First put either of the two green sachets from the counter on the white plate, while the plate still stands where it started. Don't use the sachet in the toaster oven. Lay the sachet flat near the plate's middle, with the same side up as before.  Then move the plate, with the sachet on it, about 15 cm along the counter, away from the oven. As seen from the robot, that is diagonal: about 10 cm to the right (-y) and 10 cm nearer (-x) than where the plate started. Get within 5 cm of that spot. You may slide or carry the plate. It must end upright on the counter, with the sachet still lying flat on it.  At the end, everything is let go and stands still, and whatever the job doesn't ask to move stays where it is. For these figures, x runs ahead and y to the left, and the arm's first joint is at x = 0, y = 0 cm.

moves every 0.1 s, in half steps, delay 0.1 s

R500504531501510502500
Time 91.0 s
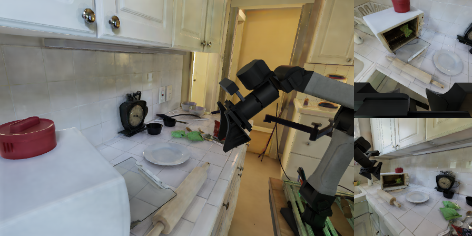C518 R537561381431572498498501600074

R498508562501520502500
R501516583503526503500
R505534588502528499500
R510548587503528495500
R509556589502530492500
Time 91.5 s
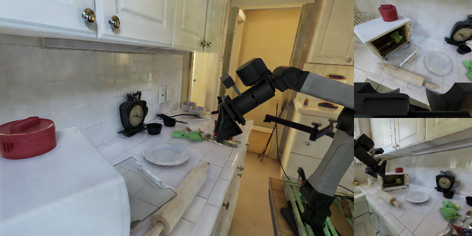C518 R535560394426567509513501599074

R510548563502522492500
R512548565502522492500
R510550571502524492500
R512556588502530492500
R512552563502522492500
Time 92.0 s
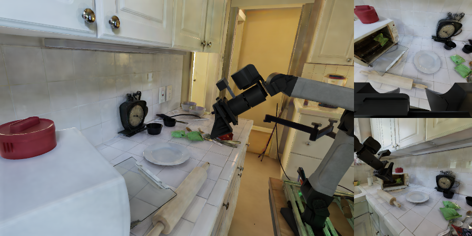C518 R535563409426564523529500596074

R510558565501524490500
R508562572499526489500
R509566589498532491500
R509570567497524489500
R510574563495524486500
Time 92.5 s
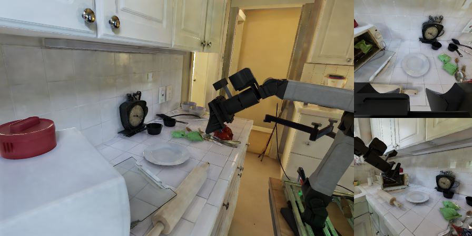C518 R535566424429561536543498590074

R508572570497526489500
R510574587496532491500
R513574566493526488500
R514576564493526488500
R511574569494528490500
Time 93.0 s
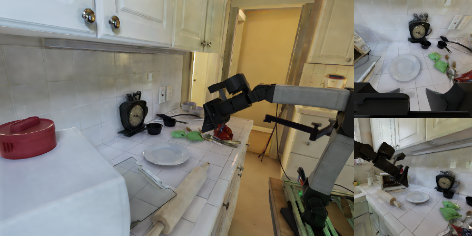C518 R534570436433559546555498583074

R510578586494534492500
R514576564493526488500
R516576562492526490500
R512570570496528493500
R515574585495534495500
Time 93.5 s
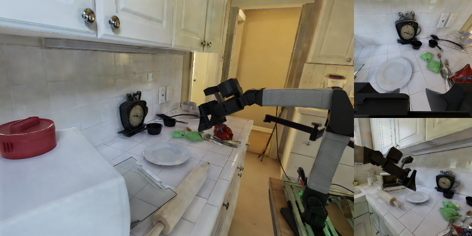C518 R533575451440556557568498574074

R516574564492528490500
R514568564494528492500
R509556573497528497500
R509554589498534499500
R512548570497528497500
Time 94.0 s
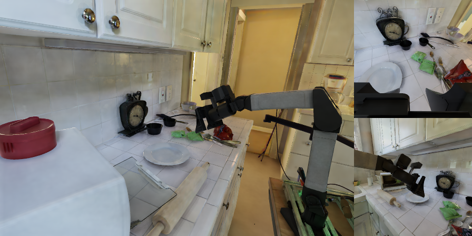C518 R534584465450557566579498561074

R511546569499528498500
R505544574500530500500
R504546586499532502500
R511550569497528497500
R512554557497526497500
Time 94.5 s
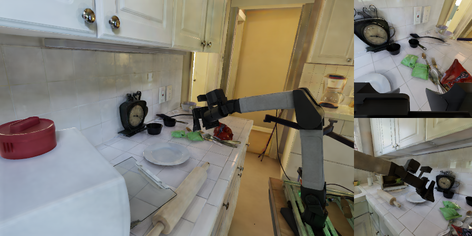C518 R534589478460555573588499548074

R506548549498522499500
R504548547498520499500
R508548541497520497500
R507546535497518497500
R506542531499516498500
